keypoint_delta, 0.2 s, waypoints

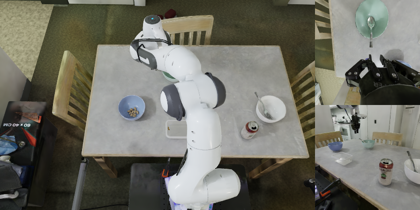R -35 1166 835, -1 100 2, 18 2 -98, 38. Camera 1333, 0 89 45, 100 1 0

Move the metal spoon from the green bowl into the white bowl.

R495517520504500502505499493
